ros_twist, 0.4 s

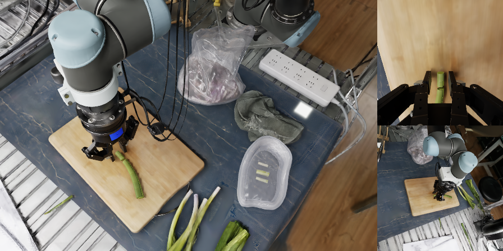R 620 2 38, 1 0 -100, -98 18 -1, 31. Camera 793 317 754, -41 -27 -87, -60 80 4

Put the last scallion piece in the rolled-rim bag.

twist: {linear: {x: -0.001, y: 0.001, z: -0.001}, angular: {x: 0.00, y: 0.00, z: -0.02}}
gripper: {position: 0.011}
